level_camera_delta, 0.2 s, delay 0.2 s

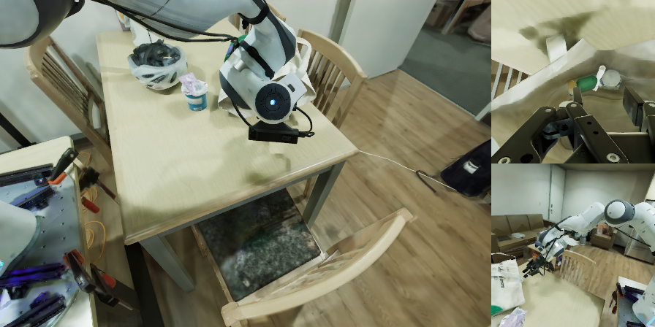R 91 492 645, 10 62 78, -99 2 11, 46. Camera 590, 0 78 63, 100 0 0

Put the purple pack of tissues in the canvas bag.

R407473493494469501515
